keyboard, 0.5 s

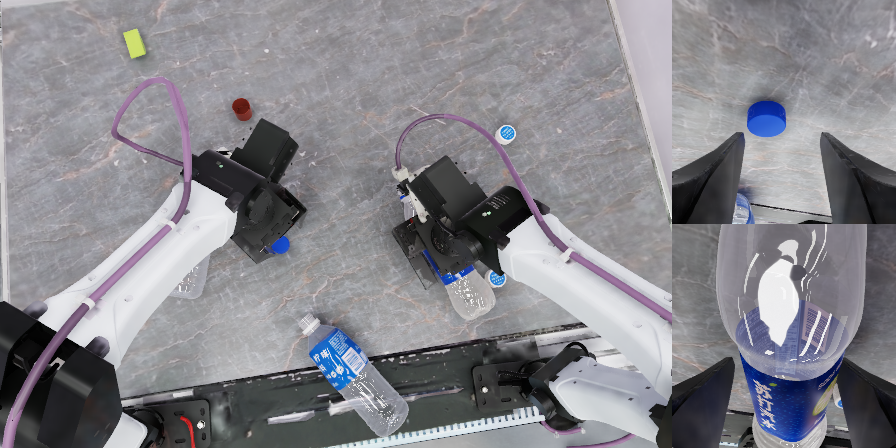R 189 718 71, -4 100 7, 86 0 51, 76. L -73 708 108, 3 100 4, 69 -5 72, 55. Camera 741, 2 98 18, 100 -2 0

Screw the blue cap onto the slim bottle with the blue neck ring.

R> f1 x73 L> f1 x1
